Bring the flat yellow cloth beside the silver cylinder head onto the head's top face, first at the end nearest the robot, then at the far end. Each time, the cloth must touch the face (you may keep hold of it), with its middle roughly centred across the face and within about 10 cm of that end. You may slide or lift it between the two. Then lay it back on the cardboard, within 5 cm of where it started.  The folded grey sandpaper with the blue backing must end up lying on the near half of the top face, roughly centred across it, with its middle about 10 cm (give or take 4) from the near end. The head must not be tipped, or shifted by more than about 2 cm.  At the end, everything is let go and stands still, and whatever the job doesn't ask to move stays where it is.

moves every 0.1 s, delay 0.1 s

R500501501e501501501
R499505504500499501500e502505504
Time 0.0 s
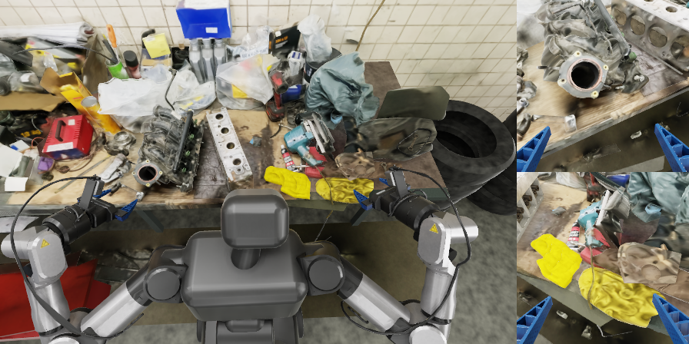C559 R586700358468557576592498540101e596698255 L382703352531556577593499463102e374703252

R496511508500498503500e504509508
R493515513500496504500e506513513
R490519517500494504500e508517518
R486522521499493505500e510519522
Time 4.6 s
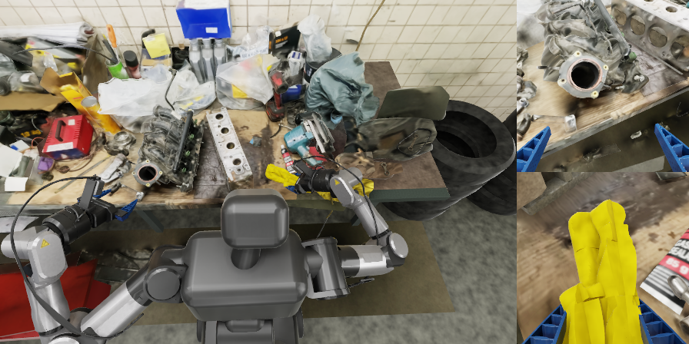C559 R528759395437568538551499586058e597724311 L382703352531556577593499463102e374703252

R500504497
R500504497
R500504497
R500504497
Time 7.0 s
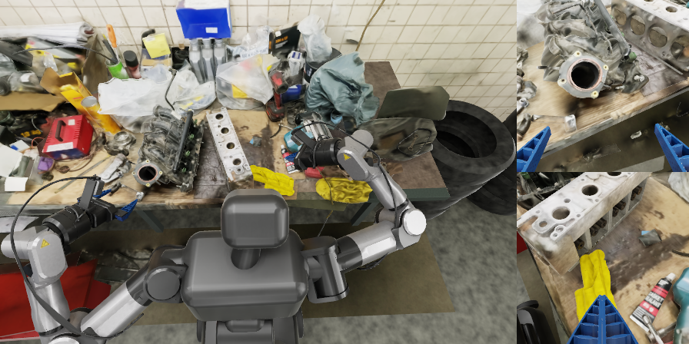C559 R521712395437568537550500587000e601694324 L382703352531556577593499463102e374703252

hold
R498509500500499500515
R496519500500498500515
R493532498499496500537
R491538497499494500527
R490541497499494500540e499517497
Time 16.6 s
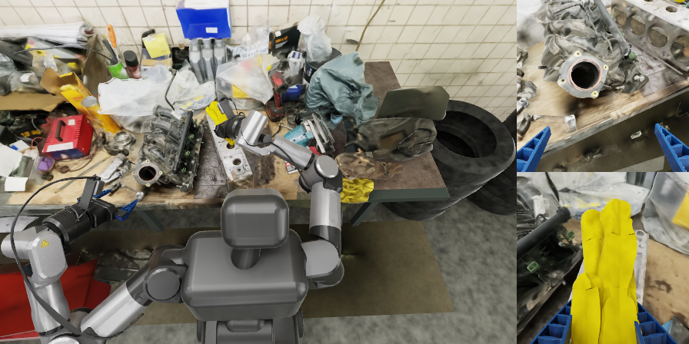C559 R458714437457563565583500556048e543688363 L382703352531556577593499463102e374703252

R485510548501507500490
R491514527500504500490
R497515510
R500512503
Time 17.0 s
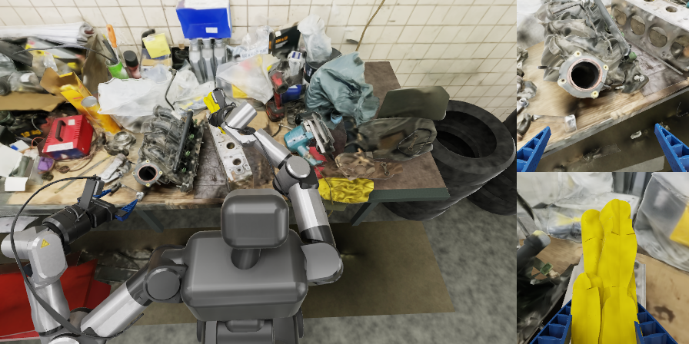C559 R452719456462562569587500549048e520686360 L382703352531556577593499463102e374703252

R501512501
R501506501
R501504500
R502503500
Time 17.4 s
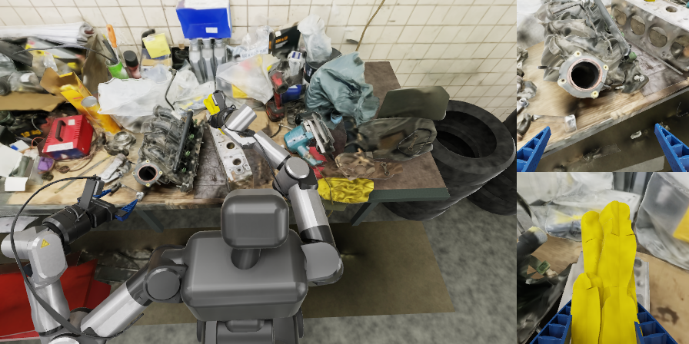C559 R451722457462562569587500549048e520688360 L382703352531556577593499463102e374703252

R502503500
R502503500
R502503500
R502503500
R502503500
R503492498
R505482497
R517470487500497500490
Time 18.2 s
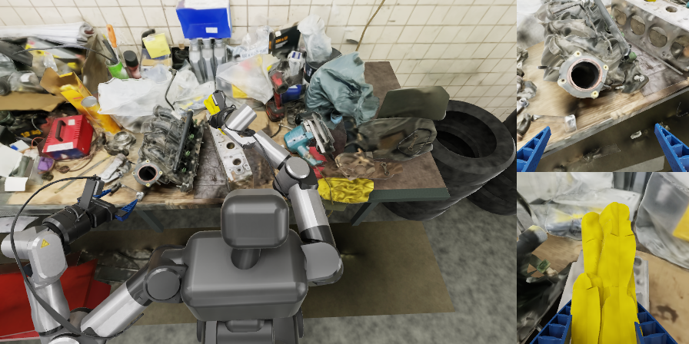C559 R452721456462562568588500548048e522687360 L382703352531556577593499463102e374703252

R529464476501494500490
R544477467501492500490
R549490460500490500490
R554498457499490499490
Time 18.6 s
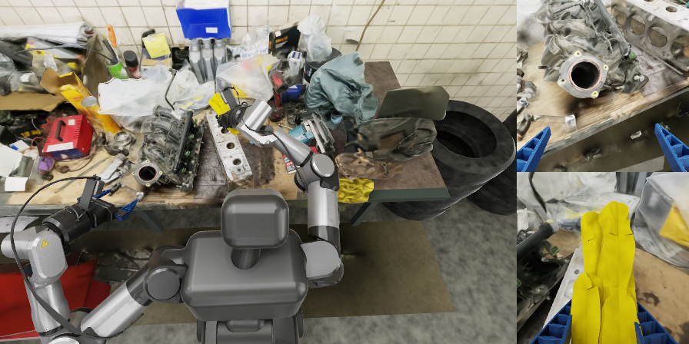C559 R464711445456563564582500557047e542686362 L382703352531556577593499463102e374703252

R554498458499490499490
R554498457500491499490
R554498458500491499490
R554498457500491499490
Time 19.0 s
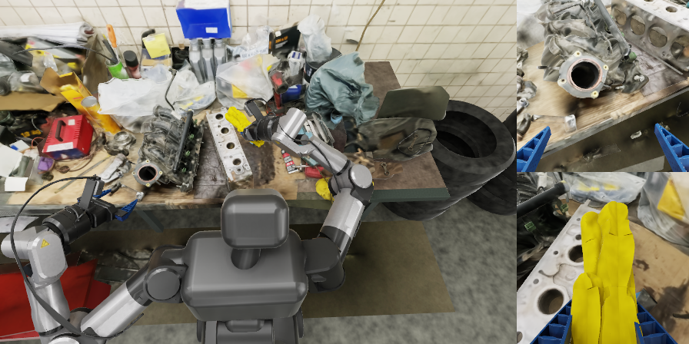C559 R485711427447565555572500569047e570690354 L382703352531556577593499463102e374703252

R554497458500491500490
R554499458500491499490
R554501459499492499490
R552512460499490499490
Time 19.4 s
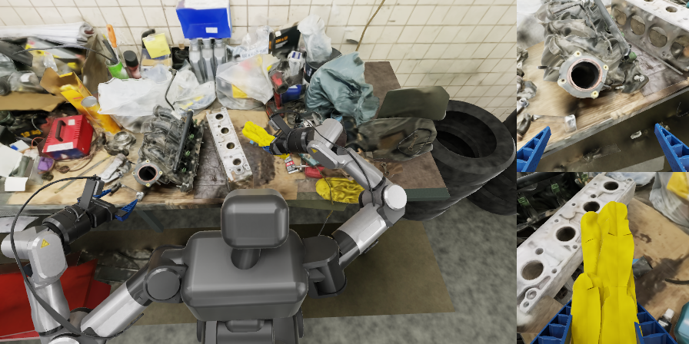C559 R506711410440566546560500580047e591689338 L382703352531556577593499463102e374703252

R550522462499489499490e530500445
R542542470499495499490e522502449
R532554477
R519567483
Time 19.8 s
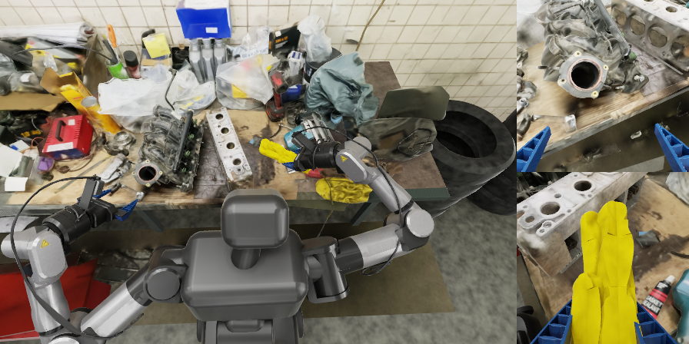C559 R523722397435565539550499587047e603690319 L382703352531556577593499463102e374703252

R511570491497501499490
R504563495
R501555497
R501538500
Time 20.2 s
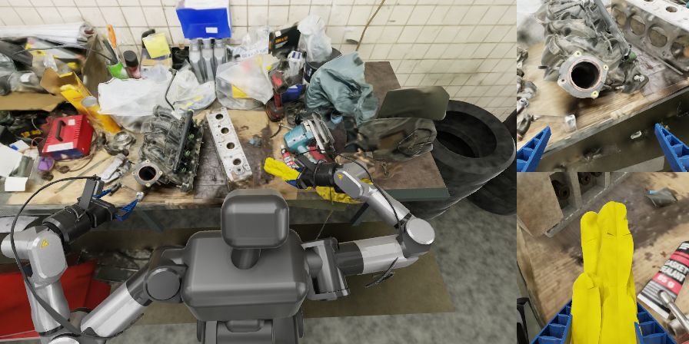C559 R527748394436567537550500586047e605697311 L382703352531556577593499463102e374703252

R500526500
R501515502
R501512502
R501505502501500499540
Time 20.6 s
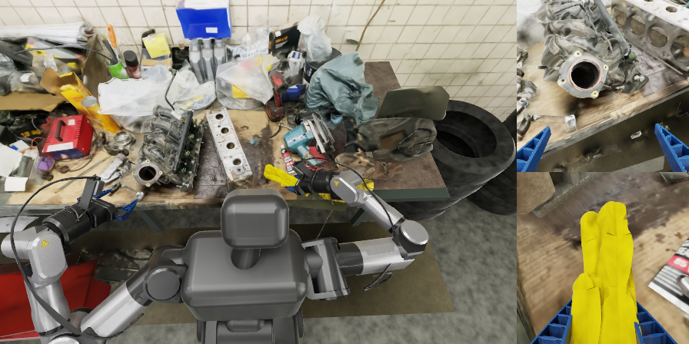C559 R527758393435567537550501586047e605703311 L382703352531556577593499463102e374703252

R501501502501500499540
R501500501500500500540
R501499501501500500523
R501499502501500499509
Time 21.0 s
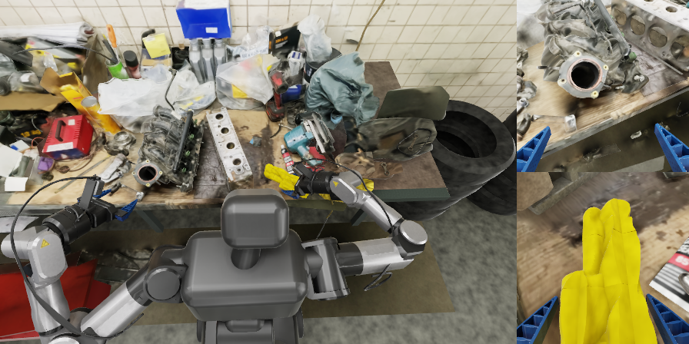C559 R527759393435567537551501586091e605704311 L382703352531556577593499463102e374703252

R501498502
hold
hold
hold
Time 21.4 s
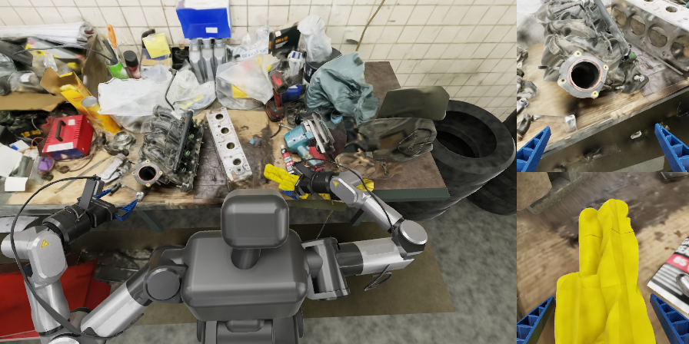C559 R527759394436567538551500586096e605703311 L382703352531556577593499463102e374703252

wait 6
R500490500
R500480500
R497463505
R495454509
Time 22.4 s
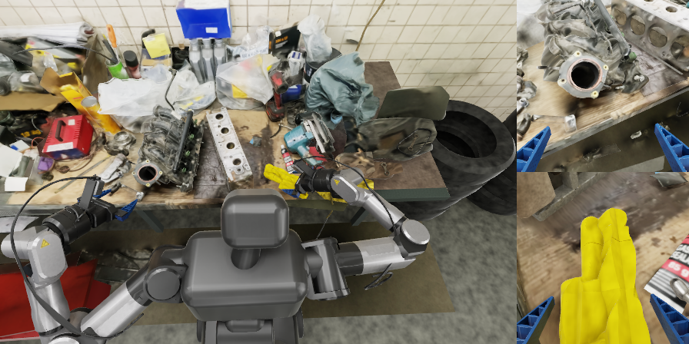C559 R527754394436567537551500586096e605701313 L382703352531556577593499463102e374703252

R487458527498509498496
R480470542494519495500
R469482551493520493492
R463488556494519494494
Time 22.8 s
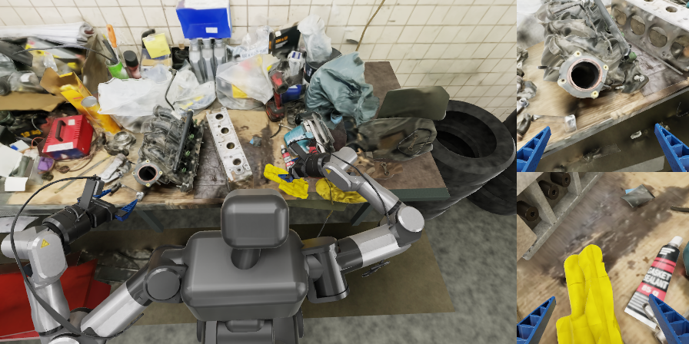C559 R522742405448574543567504574092e599697326 L382703352531556577593499463102e374703252

R461493557493520494491
R463495556492520494494
R463497555492521494491
R465500555491523493493
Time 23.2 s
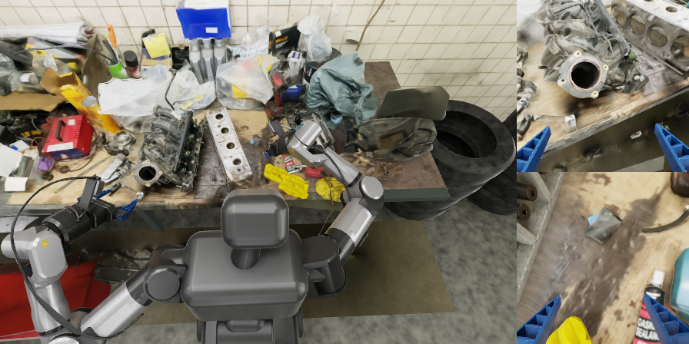C559 R509740427470583547587503550082e575698351 L382703352531556577593499463102e374703252

R468506546493516495494
R473510538497509497500e432480517
R484513527499504498500e455487508
R491511518
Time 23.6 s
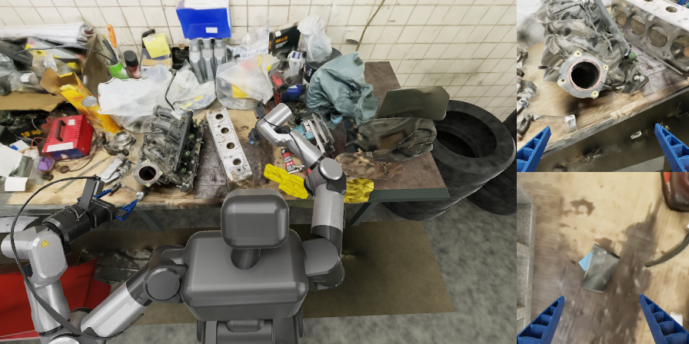C559 R497744444484588545595501532075e546692362 L382703352531556577593499463102e374703252

R495507508
R498503502
R499500500
hold
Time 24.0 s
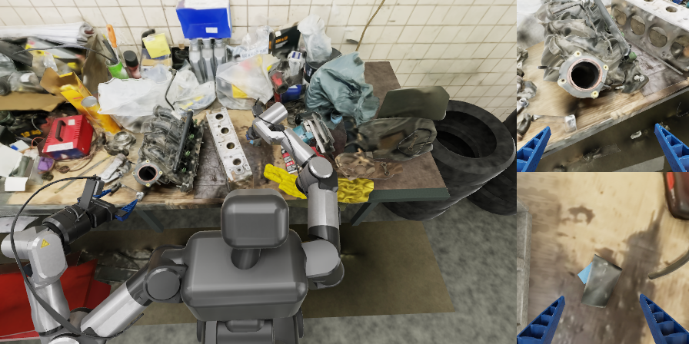C559 R495746448486588545595500531075e539691363 L382703352531556577593499463102e374703252

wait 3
R498509503499502500500
R497518507
R497527507500502500500
R498532506
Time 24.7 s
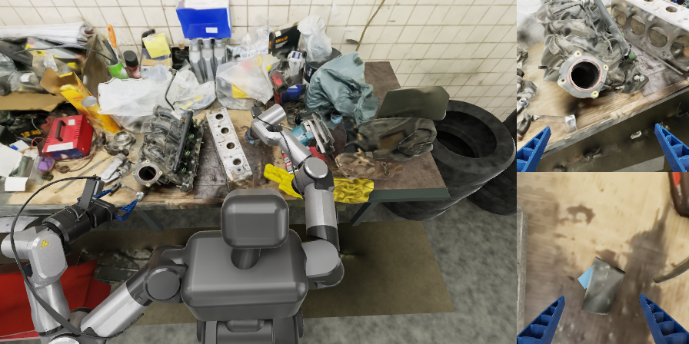C559 R494750449486588545596500529075e536692363 L382703352531556577593499463102e374703252

R500529502
R501520500
R501513500
R501512500
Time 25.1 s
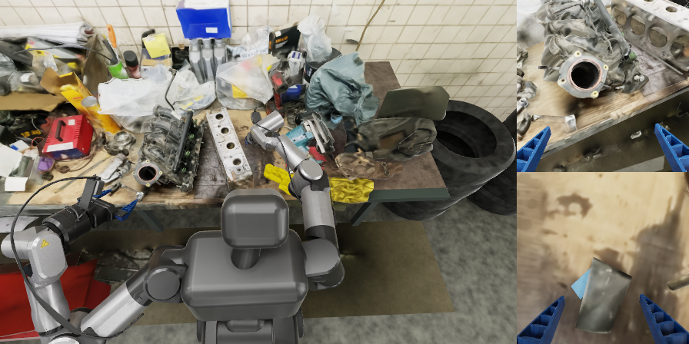C559 R494760451486588545596500528075e533697362 L382703352531556577593499463102e374703252

R501507500500501500460
R501503499500501500460
R500503498499500499460
R500503498499500499460
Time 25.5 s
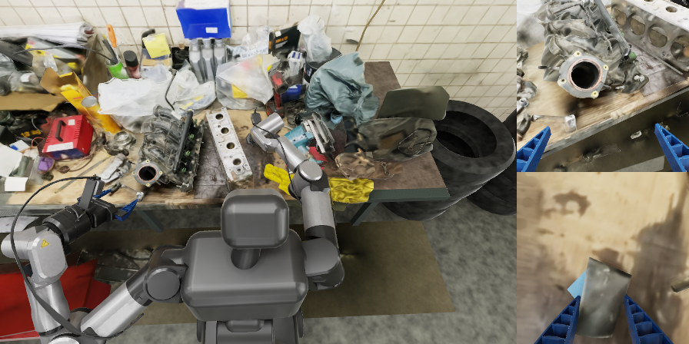C559 R494761451487588546596500528041e533698362 L382703352531556577593499463102e374703252

R501503498499500500460
R501503498499500500460
R501503498499500500460
R501503499
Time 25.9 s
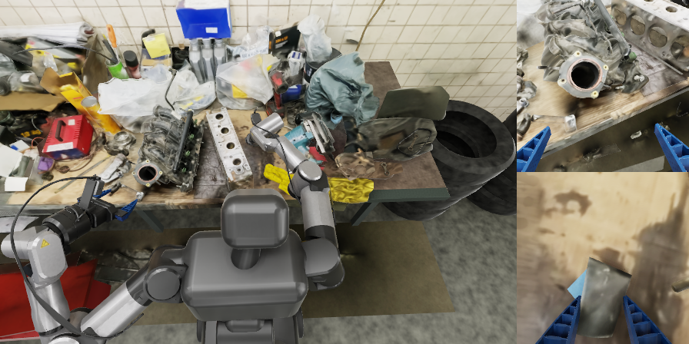C559 R493761451486588546596500528040e533697362 L382703352531556577593499463102e374703252

R501503499
R501503499
R501503498
R501503498
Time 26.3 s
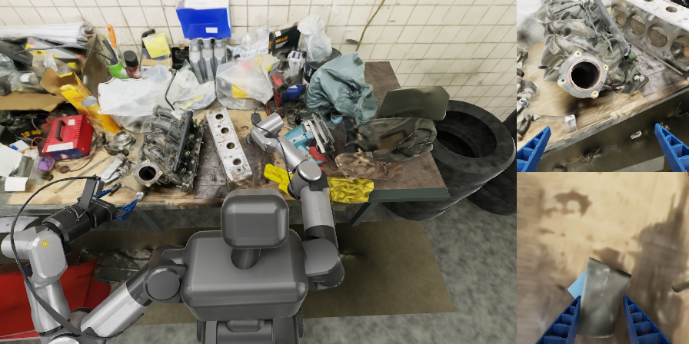C559 R493761451486588546596500528040e532697362 L382703352531556577593499463102e374703252

R501503498
R501503499
R501503499
R501492498
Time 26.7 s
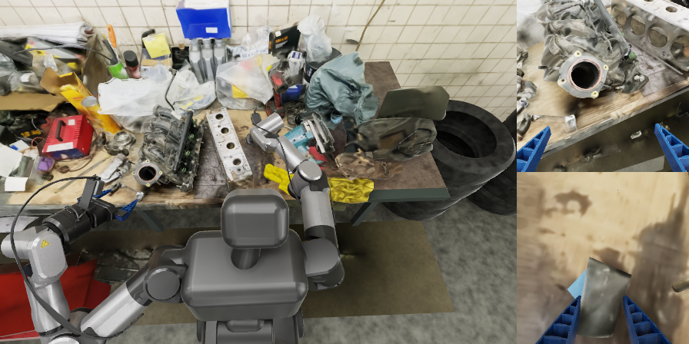C559 R493761451486588546596500528040e533697362 L382703352531556577593499463102e374703252

R501482498
R499460499500498500490
R497445498501496500490
R494434495502491500490
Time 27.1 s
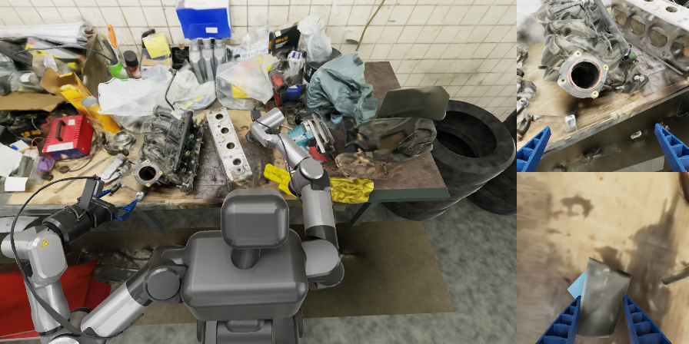C559 R494752449487589544596500529040e533693362 L382703352531556577593499463102e374703252

R493432491501487500490
R493436491501487501490
R493443492501489501490
R496459494501493501490
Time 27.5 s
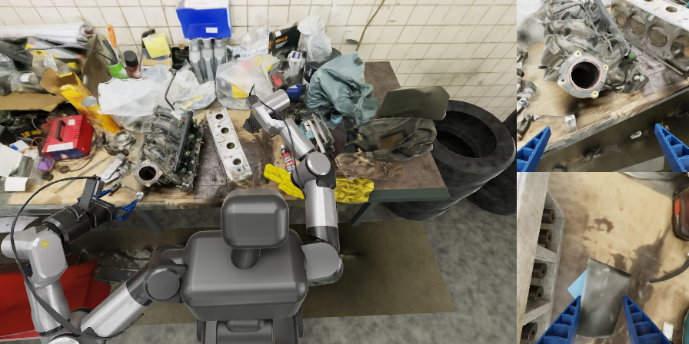C559 R491728445479589541589500546040e535681362 L382703352531556577593499463102e374703252

R496470496501495501490e498481496
R499485498
R503492502
R501498501
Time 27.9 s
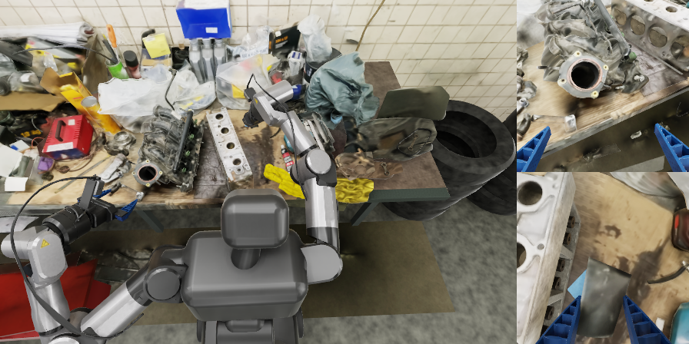C559 R490719443476589540586500551040e534675361 L382703352531556577593499463102e374703252

hold
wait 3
R496498491
R491499482500499500490
R484500467500496499490
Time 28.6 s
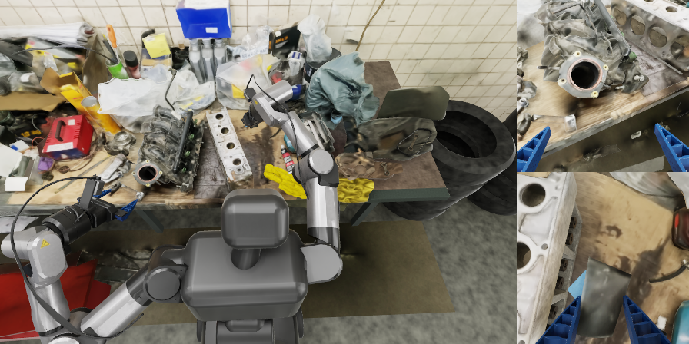C559 R489718441476588540586501551040e537675361 L382703352531556577593499463102e374703252

R479501457500495499490
R473499448501494500490e528491494
R471499444500494500490e522485493
R476502448501494498490
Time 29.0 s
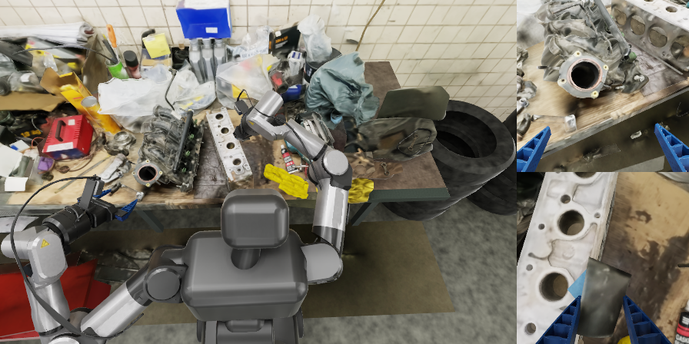C559 R481718425473588539584502554040e547675360 L382703352531556577593499463102e374703252

R476505452501494499490
R484512467500496499490
R491516480e504491496
R497516492e504488496
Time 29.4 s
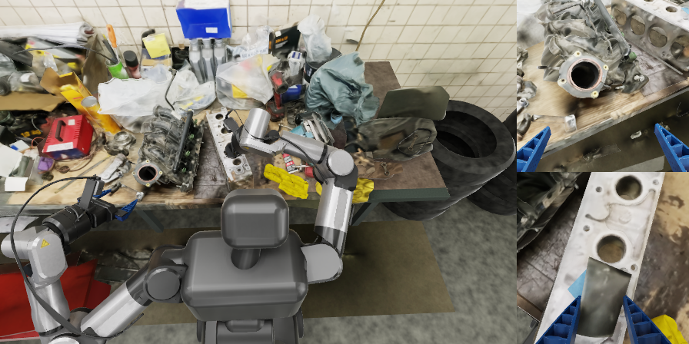C559 R472721406471588537580501560040e550672359 L382703352531556577593499463102e374703252

R501511498
R501506500
R500502500
hold
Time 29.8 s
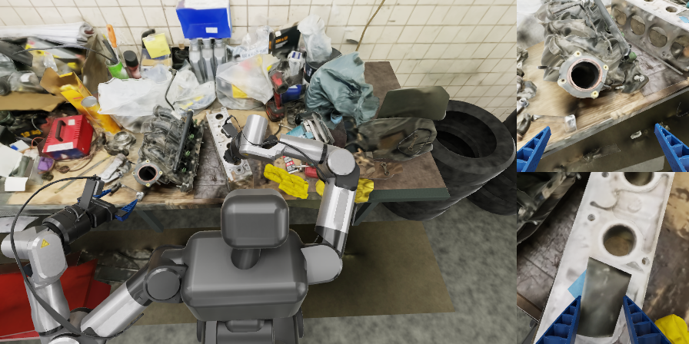C559 R472724404472588537580500560040e551670358 L382703352531556577593499463102e374703252

hold
R500500500501500500522
R500500500501500500522
R501501500500500500520
hold
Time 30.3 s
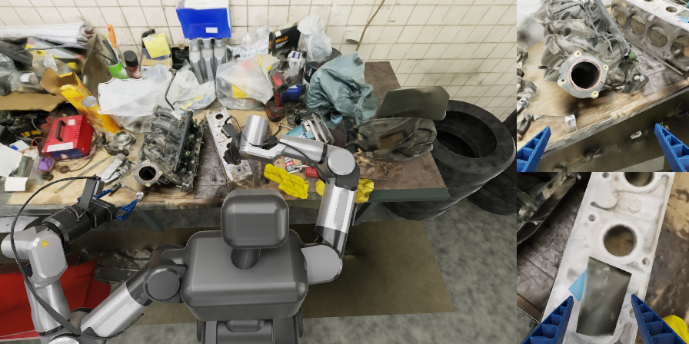C559 R471724404472588538580500560058e551670358 L382703352531556577593499463102e374703252

hold
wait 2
R501488500
R501476499
R511462497
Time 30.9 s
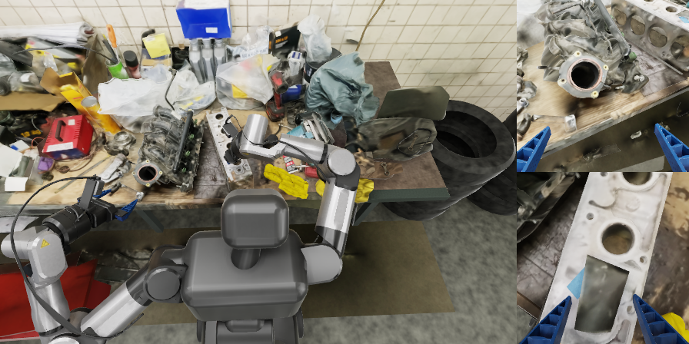C559 R472722404472589537580500560061e552669358 L382703352531556577593499463102e374703252

R522457493e516473484
R523465494e518475484
R519476496
R510490497
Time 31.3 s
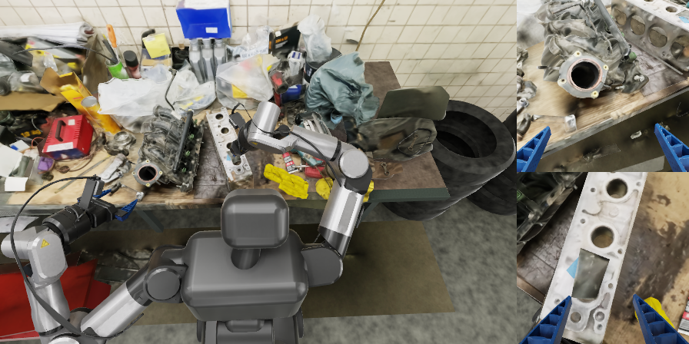C559 R479709402471588537580501560061e556661354 L382703352531556577593499463102e374703252

R503496499
R499499498
R499499499
hold
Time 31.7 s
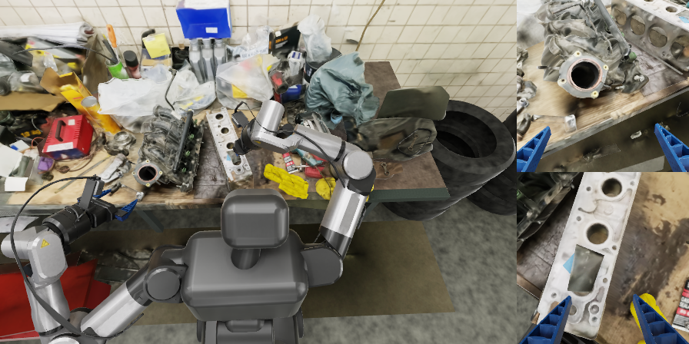C559 R482707402472588537580500560061e558660353 L382703352531556577593499463102e374703252

hold
hold
hold
hold
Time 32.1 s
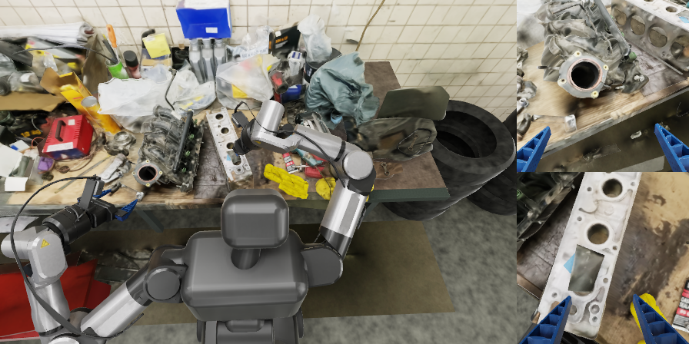C559 R481707402472588538580500560061e558660353 L382703352531556577593499463102e374703252

hold
hold
hold
hold
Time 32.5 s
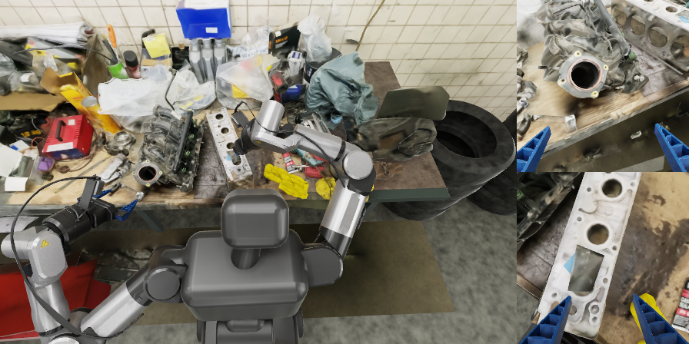C559 R481707402472588538580500560061e558660353 L382703352531556577593499463102e374703252

hold
hold
hold
hold
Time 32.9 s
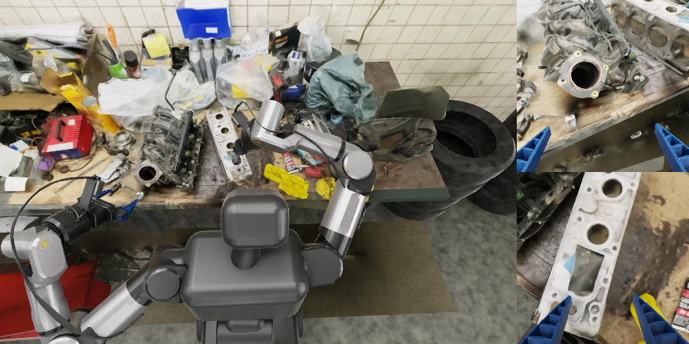C559 R481707402472588538580500560061e558660353 L382703352531556577593499463102e374703252

done
